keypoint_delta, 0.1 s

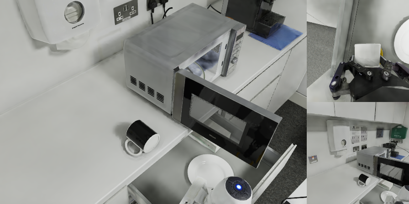R 171 1012 405, -15 98 13, 56 -2 83, 88. Camera 848, 0 71 70, 100 0 0

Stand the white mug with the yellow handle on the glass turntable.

R497503503499499499498500500
